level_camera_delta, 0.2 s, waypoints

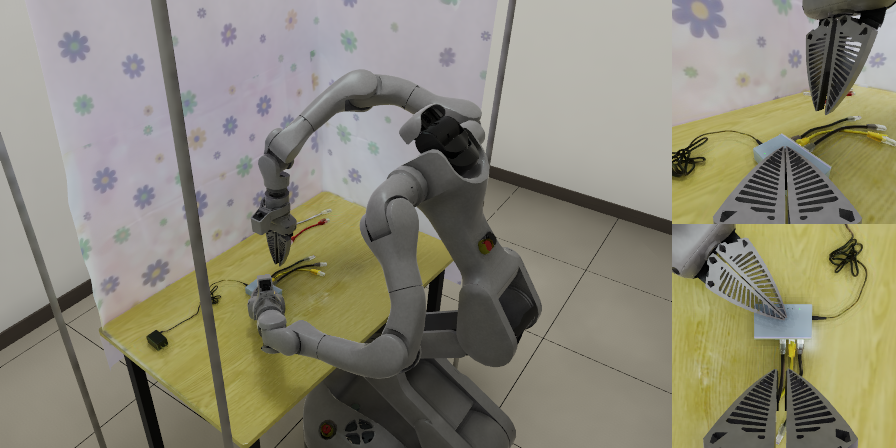R -173 1156 1493, -2 100 -2, -81 0 59, 10. L -221 1203 1416, -20 35 91, 98 0 21, 0. Camera 1241, 0 56 83, 100 0 0

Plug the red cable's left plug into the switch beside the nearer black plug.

R503491506501502500499 L502508496498500499500
